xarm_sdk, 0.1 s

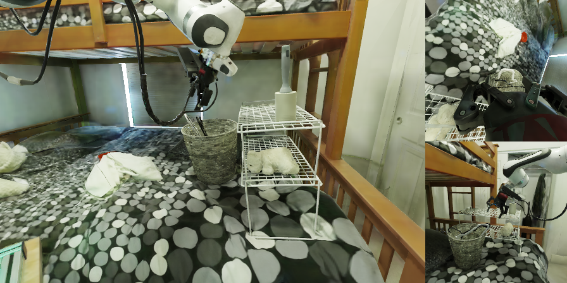R 644 208 402, -11 53 -84, 24 83 50, 88. Camera 217 -476 507, 57 76 -30, 80 -61 -1
arm.set_servo_cartesian([643.7, 208.0, 401.9, 149.3, -12.8, 171.3])
arm.set_gripper_position(850)

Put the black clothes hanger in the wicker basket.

arm.set_servo_cartesian([642.5, 208.5, 399.7, 149.3, -12.4, 171.5])
arm.set_gripper_position(847)
